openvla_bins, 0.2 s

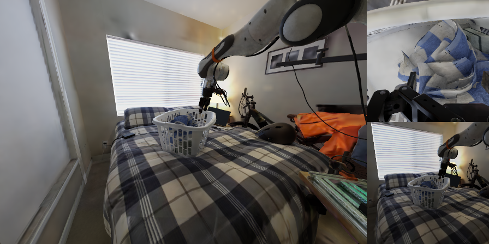R 140 -73 831, -18 93 32, -51 19 -84, 84. Camera 415, 0 -97 -24

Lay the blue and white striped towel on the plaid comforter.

128 128 128 128 128 128 255
